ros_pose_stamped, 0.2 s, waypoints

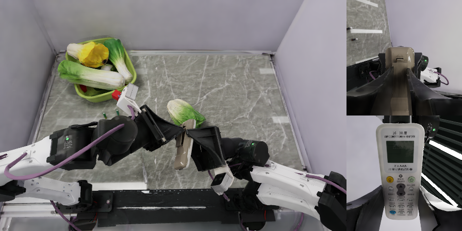R 78 -39 393, -28 84 46, -12 -50 86, 49. L 99 -12 412, 64 -71 -30, -12 -48 87, 22. Camera -186 11 961, 51 -3 -86, -2 -100 3
right_pose: {position: {x: 0.0784, y: -0.0392, z: 0.3933}, orientation: {x: 0.151, y: -0.498, z: -0.854, w: 0.021}}
right_gripper: {position: 0.0490}
left_pose: {position: {x: 0.0987, y: -0.0125, z: 0.4116}, orientation: {x: 0.796, y: 0.123, z: 0.323, w: 0.496}}
left_gripper: {position: 0.0216}

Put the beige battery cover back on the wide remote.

right_pose: {position: {x: 0.0782, y: -0.0392, z: 0.3932}, orientation: {x: 0.151, y: -0.497, z: -0.854, w: 0.020}}
right_gripper: {position: 0.0060}
left_pose: {position: {x: 0.1005, y: -0.0138, z: 0.4108}, orientation: {x: 0.792, y: 0.139, z: 0.331, w: 0.494}}
left_gripper: {position: 0.0112}
